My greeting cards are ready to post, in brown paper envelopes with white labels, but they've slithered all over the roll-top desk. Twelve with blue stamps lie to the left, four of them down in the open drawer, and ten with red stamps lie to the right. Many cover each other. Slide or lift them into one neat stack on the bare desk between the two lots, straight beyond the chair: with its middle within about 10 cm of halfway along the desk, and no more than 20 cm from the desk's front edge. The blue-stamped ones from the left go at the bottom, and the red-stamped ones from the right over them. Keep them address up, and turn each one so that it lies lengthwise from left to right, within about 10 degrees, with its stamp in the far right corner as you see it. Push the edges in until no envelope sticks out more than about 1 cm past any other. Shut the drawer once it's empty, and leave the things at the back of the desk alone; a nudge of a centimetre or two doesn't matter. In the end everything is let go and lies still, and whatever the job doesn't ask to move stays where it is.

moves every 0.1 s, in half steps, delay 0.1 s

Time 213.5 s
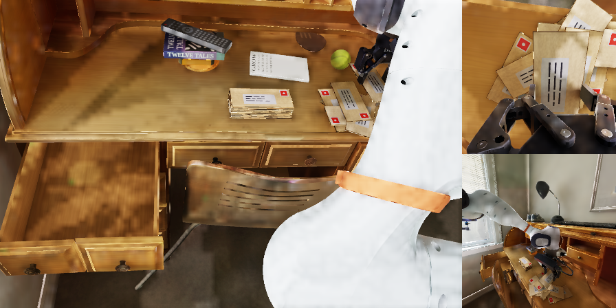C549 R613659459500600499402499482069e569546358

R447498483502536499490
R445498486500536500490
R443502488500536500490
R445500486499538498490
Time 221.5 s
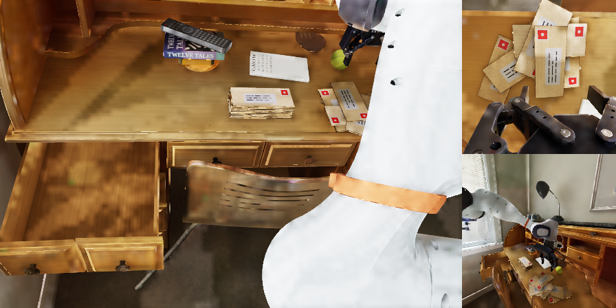C549 R604650461499600491401498490087e564546359

hold
hold
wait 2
R498520489502500496500
R495540482506500494500
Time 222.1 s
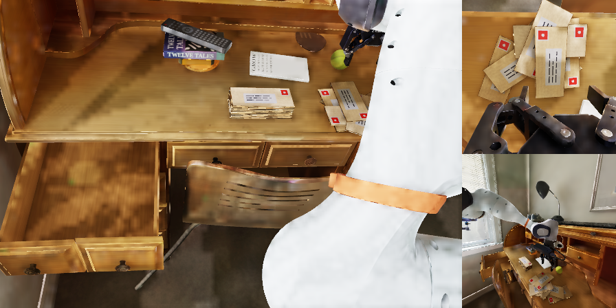C549 R604650460499600491401498490087e564545359

R494558477509498489500
R495560479509498489500
R500556483508500490500
R503554486508500490500
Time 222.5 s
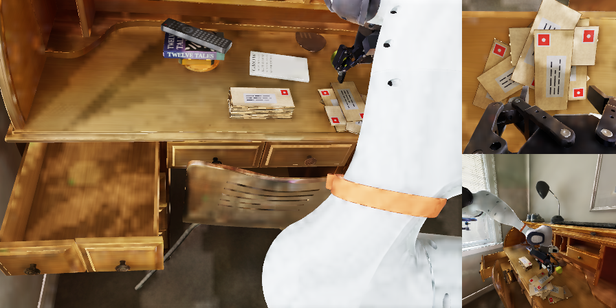C549 R603662456506600497401506489087e561543358

R506546494506498494500
R501542497
R504532502
R505528504
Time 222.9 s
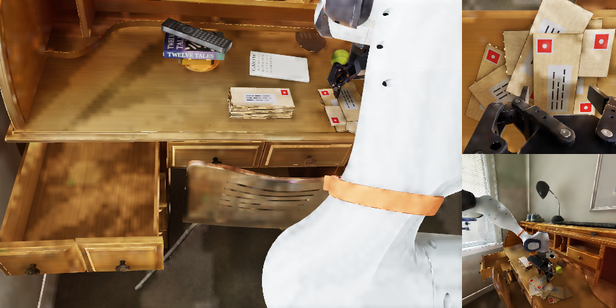C549 R604671455510600498401509488087e560545359

R502520503
R499514503
R499504503501500502495
R499502503501500502495
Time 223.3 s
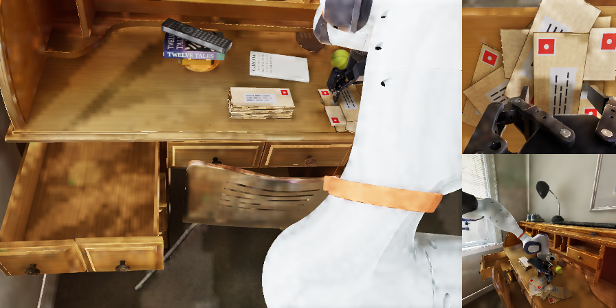C549 R604674455509600499401509488087e560547360

R499502503500500500460
R499504503500500500460
R499502503500500500461
R500500500500500500471
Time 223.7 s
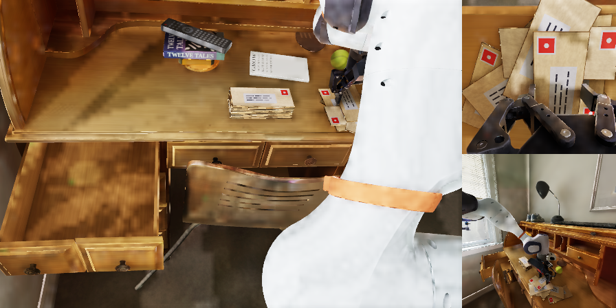C549 R604674455509600499401509488069e560547360

R500488500500500500471
R497474499500500500471
R489450498501500504490
R481434493499500510490
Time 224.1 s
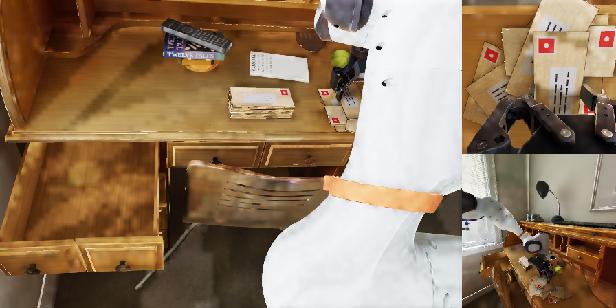C549 R603669455509600499401508489069e561545359

R474436491500500514490
R474446491500500514490
R484476494500500507490
R493494497
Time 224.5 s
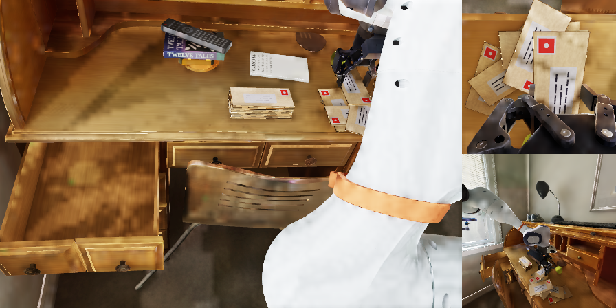C549 R599658454501600499401500489069e561539355

R497504499
hold
hold
hold
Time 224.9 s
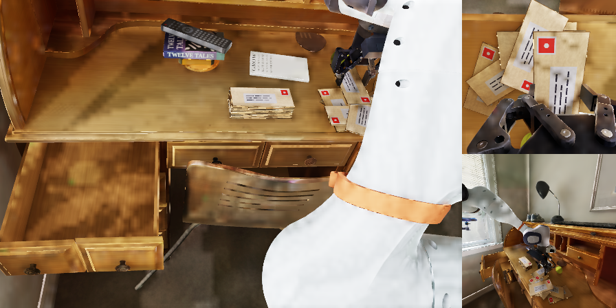C549 R599658454500600499401500489069e561538354

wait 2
R479500495500482500490
R458500492500466500490
R444498489501462502490
R452498489500462500490
R456500489500462500490
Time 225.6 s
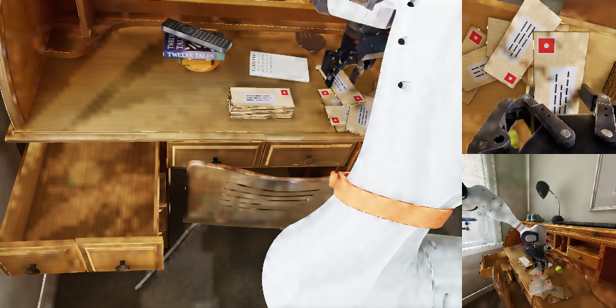C549 R590658453500600499406500466069e559535353

R453500491500462500490
R450500490500462500490
R452498489500462500490
R452498489501462502490
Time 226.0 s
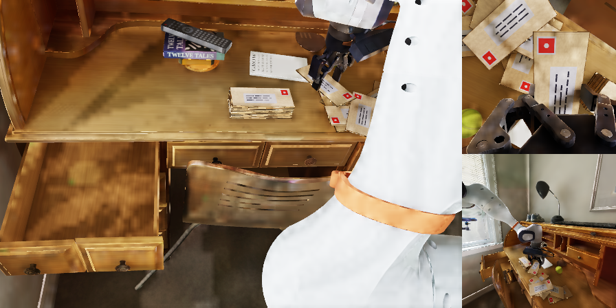C549 R578658451501600499422500437069e557532350

R452498489501460502490
R454500490500462500490
R453500491500462500490
R451502492500462500490
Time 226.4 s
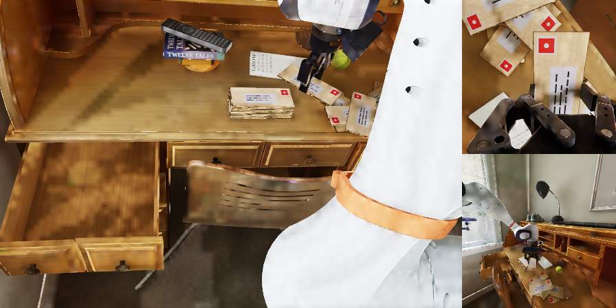C549 R568658449501600499444500417069e555529349

R453500491500462500490
R454502490500462500490
R453502491500462500490
R453504491500462500490
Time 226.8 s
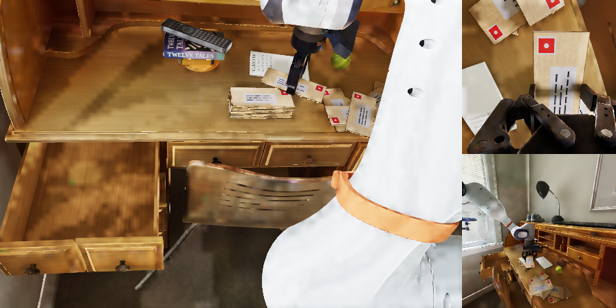C549 R558658447501600499467499406069e554528348

R453504491500462500490
R454506490501462502490
R456508491501464502490
R475506495500478500490
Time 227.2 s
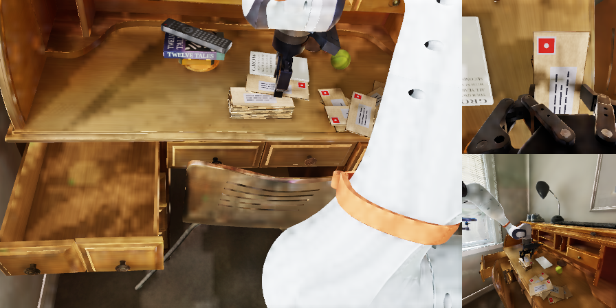C549 R548659445501600500495500400069e552527347

R481508496500486500490
R482512498500486500490
R475516495500486500490
R486512500500492500490
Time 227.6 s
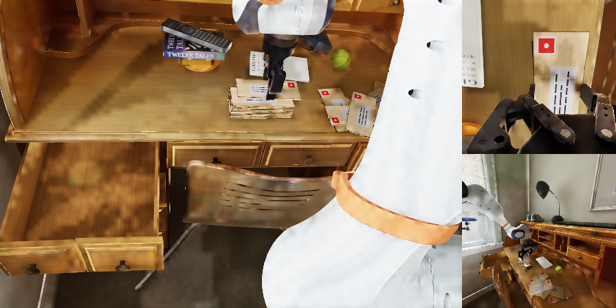C549 R542661444501600500507500400069e551527347

R496510501
R498512501
R496518501
R494518502
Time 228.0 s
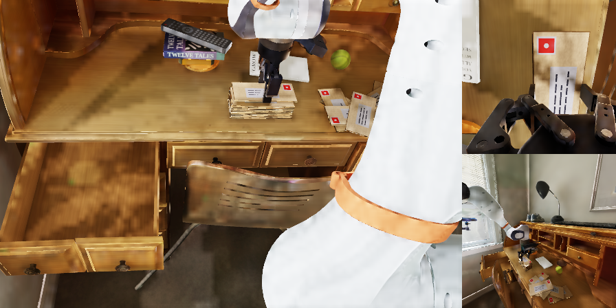C549 R541663444501600500510500400069e551528348

R497514502
R499512503
R502508503500500500519
R502506503500500500519
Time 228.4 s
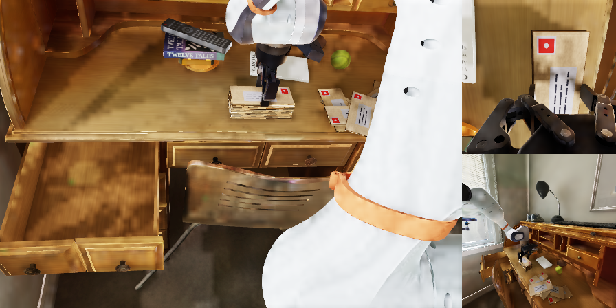C549 R540666443500600500510500400069e551529349

R502502503500500500519
R502502503500500500512
hold
hold
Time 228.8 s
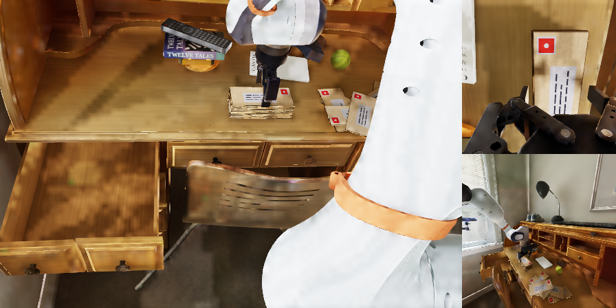C549 R540666444500600500510500400088e551530349

hold
hold
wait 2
R503478501
R504458499
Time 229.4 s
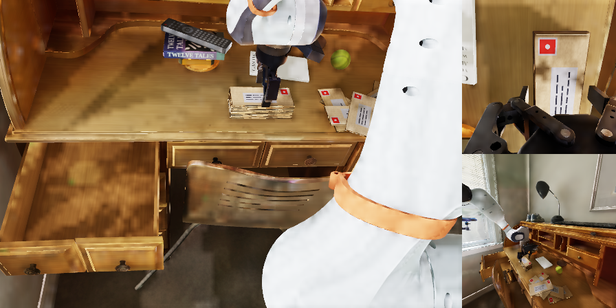C549 R540666444500600500510500400088e551529349

R523446499500514500500
R538450496500528500500
R553470496500536500500
R554476497501538502500
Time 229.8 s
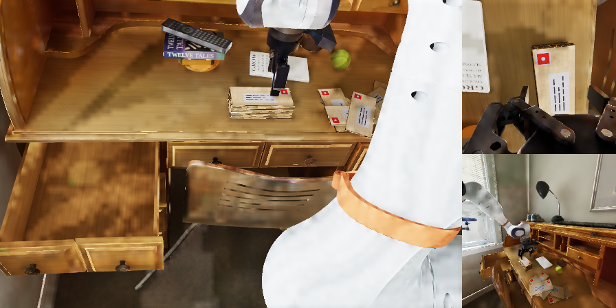C549 R548656445501600500492500400088e552525345

R554484497501538502500
R558486497501538502500
R558492497500538500500
R558492500500538500500
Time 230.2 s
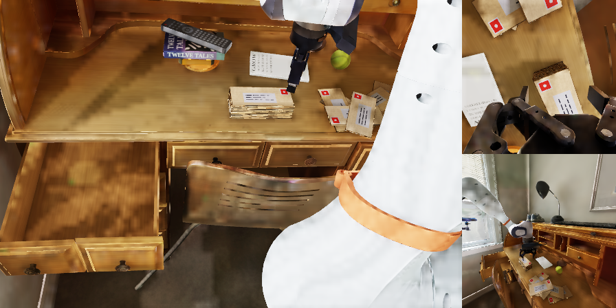C549 R561653445501600501464501407088e555524343

R559492501501540502500
R557494502499538503500
R559496501499538503500
R557496502501538502500
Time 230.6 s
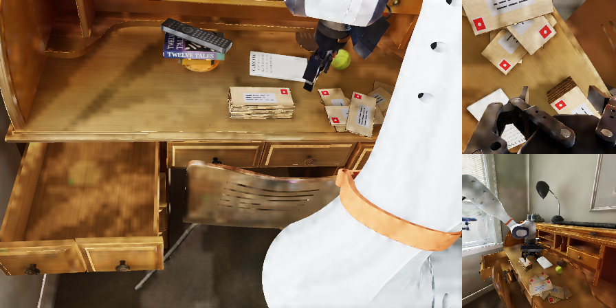C549 R574652445500600501439501421088e557524343

R557496502501538502500
R559496501501538502500
R558496504501538502500
R558494504499538503500
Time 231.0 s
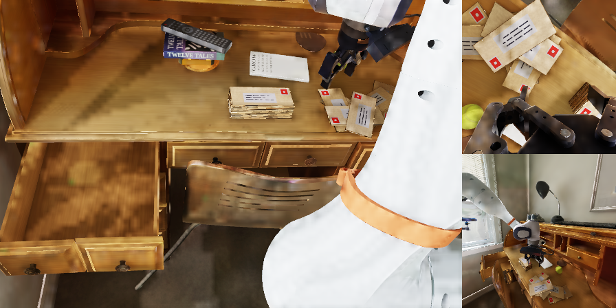C549 R586651445500600502421501439088e560525344

R557494502499540503500
R558496504499538503500
R531498503500522500500
R527498504500518500500
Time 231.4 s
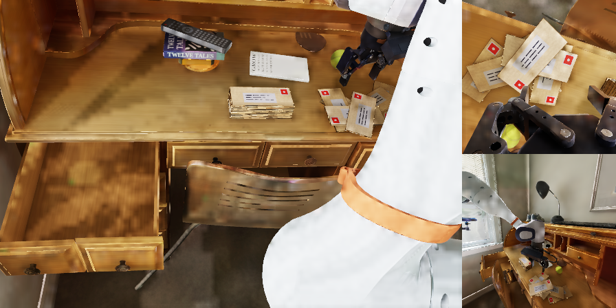C549 R599650445499600502407500462088e562527345

R527496504500524500500
R539498500501524502500
R522500500499514503500
R513498501499510503500
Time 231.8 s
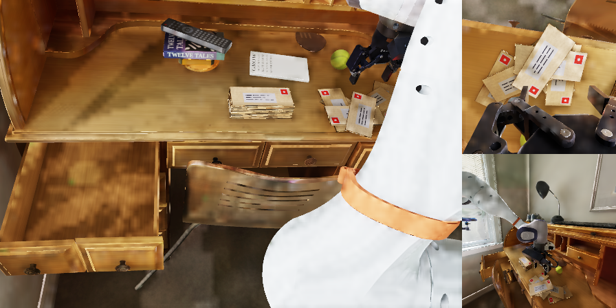C549 R605650446499600502403500476088e564528346

R512496504500512500500
R518498502500512500500
R513500501500510500500
R511500502501508502500
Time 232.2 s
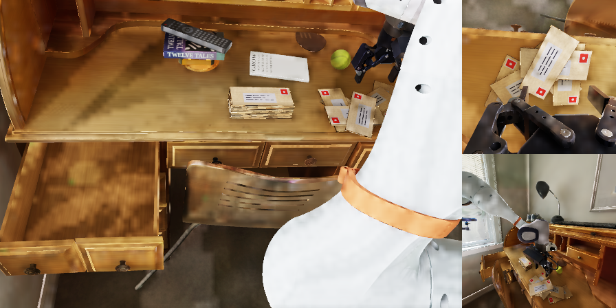C549 R608649446500600502401500484088e565529347

R511498502501510502500
R514498500501510502500
R508500502500506500500
R501500502499550503500
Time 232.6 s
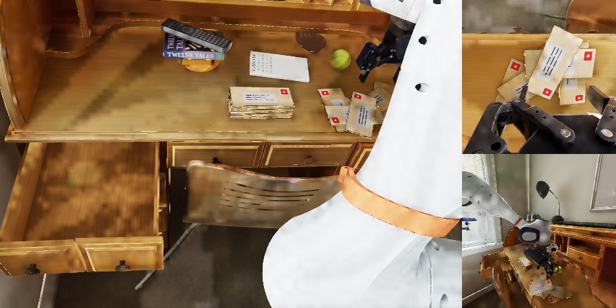C549 R611649446499600503401500490088e565530347

R497500502498596504500
R496500501498558501500
R494500502500512500500
hold
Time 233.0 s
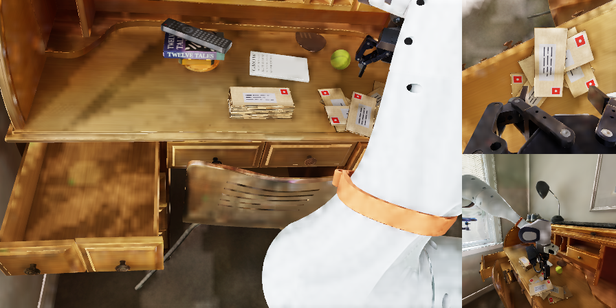C549 R611649446499600502405499531088e563531349

R503498498
hold
R496498501
hold
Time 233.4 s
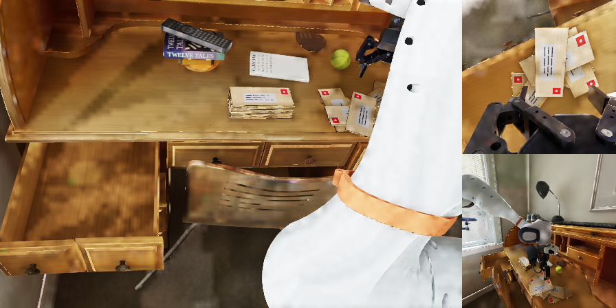C549 R611649446499600502405498531088e563531349

hold
hold
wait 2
R501522497
R498544494
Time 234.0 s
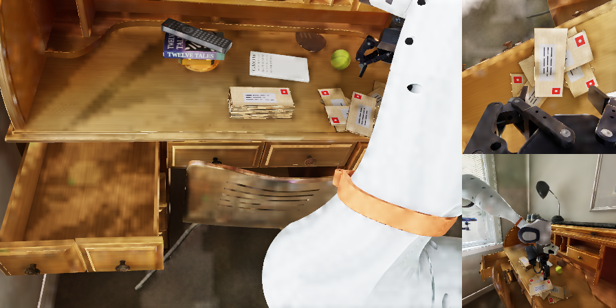C549 R611649446499600502405498531088e563531349

R498566494
R496568498
R496560498
R499554498
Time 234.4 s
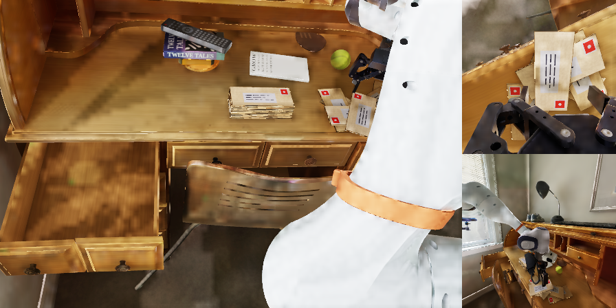C549 R610663444499600502405498531088e563535352

R500548500
R499544503
R499534506
R499528506
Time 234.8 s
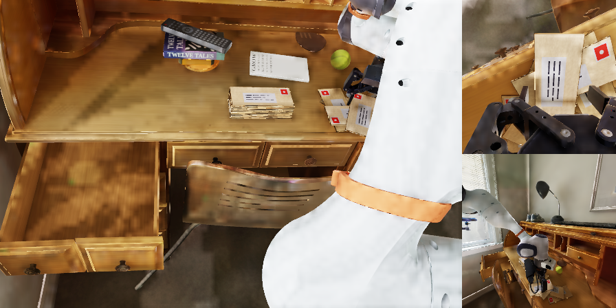C549 R610671443499600502405498531088e564539355

R501518504
R501512504
R501506504501500502495
R501504504501500502495
